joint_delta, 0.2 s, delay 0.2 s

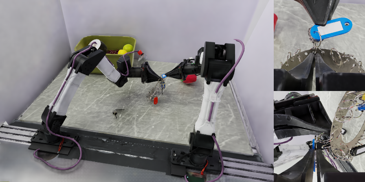R joints -3 110 74 -24 -65 38, 389 -158 159, 24 90 -37, -17 -33 -93, 4. L joints -33 135 76 67 55 -8, 389 -113 128, 3 -99 10, -100 -3 2, 3. Camera -452 -143 705, 77 14 -62, 17 -98 0

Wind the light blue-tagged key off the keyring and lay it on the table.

R471526453598433533496 L500498495499498500497
